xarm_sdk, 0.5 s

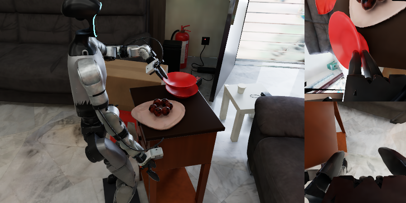R 219 -255 580, 53 -22 -82, -11 -98 19, 78. L 361 105 845, 52 -46 -72, -66 32 -68, 6. Camera 27 -937 1509, 20 78 -60, 97 -25 0
right.set_servo_cartesian([218.6, -255.4, 579.7, 167.1, -32.8, 0.5])
right.set_gripper_position(850)
left.set_servo_cartesian([360.6, 104.8, 845.1, -136.8, -7.7, -123.2])
left.set_gripper_position(61)

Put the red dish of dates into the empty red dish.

right.set_servo_cartesian([218.7, -255.5, 579.8, 167.1, -32.8, 0.5])
left.set_servo_cartesian([379.2, 125.2, 833.9, -136.7, -2.2, -120.7])
left.set_gripper_position(0)
